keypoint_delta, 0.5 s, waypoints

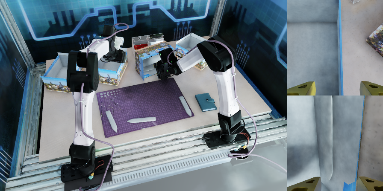R 68 817 962, -36 63 68, 32 77 -55, 33. L -141 723 942, 15 79 59, 97 0 -25, 42. Camera 856, 0 73 68, 100 1 0

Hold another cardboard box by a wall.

R530460441498487506498497503 L515556531502498502493498503
